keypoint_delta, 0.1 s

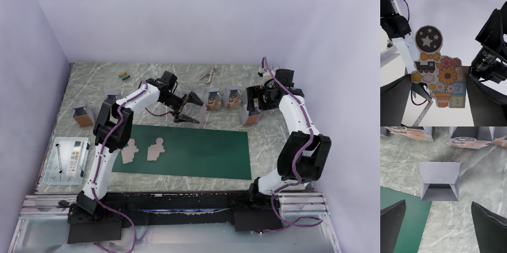R 342 800 557, -14 81 57, 97 0 23, 87. L 86 781 496, 88 35 -32, 41 -24 88, 73. Camera 952, 5 87 49, 100 -6 0

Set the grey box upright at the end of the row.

R500501500496502494505502498 L500500500497501495503499505
